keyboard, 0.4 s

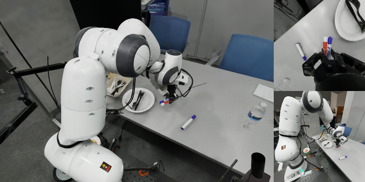R 141 777 669, -1 100 0, -44 -1 90, 35. Camera 866, -6 71 70, 100 8 0

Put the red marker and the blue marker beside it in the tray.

> a2 w1 x35
